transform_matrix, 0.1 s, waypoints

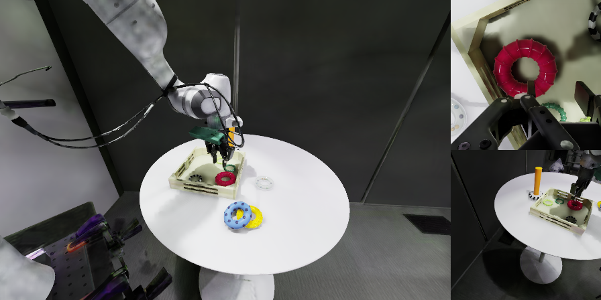R 606 42 91, 0 0 -100, -16 99 0, 48. Camera 215 -397 477, 61 63 -48, 72 -70 0
matrix: -0.987 -0.163 -0.003 0.606 -0.163 0.987 0.000 0.042 0.003 0.001 -1.000 0.091; gripper: 0.048

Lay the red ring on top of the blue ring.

matrix: -0.987 -0.161 -0.001 0.606 -0.161 0.987 -0.001 0.042 0.001 -0.001 -1.000 0.071
